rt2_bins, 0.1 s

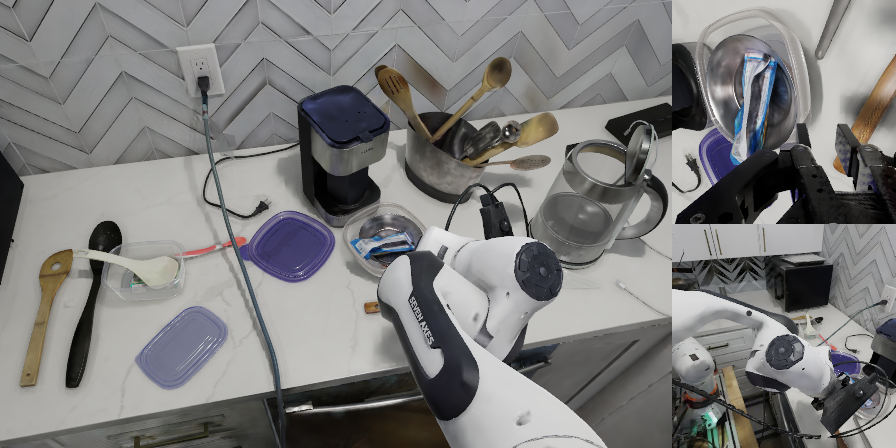R 410 -339 115, 57 5 -82, -82 -5 -57, 25. Camera -1 -39 865, 59 -20 -78, -31 -95 0

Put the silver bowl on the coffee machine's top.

0 128 128 128 128 128 129 181
